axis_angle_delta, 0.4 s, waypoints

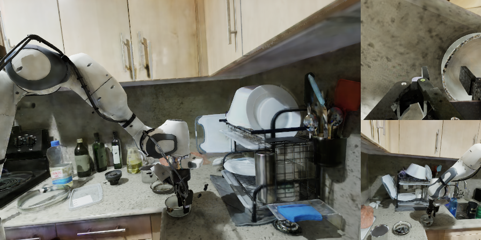R 553 -138 46, 0 0 -100, 34 94 0, 47. Camera 80 -650 467, 69 72 -11, 71 -70 -7

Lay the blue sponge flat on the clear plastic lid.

position: 1.1 -5.4 6.3; rotation: -0.37 -0.80 -0.48 4.7; gripper: 8.8
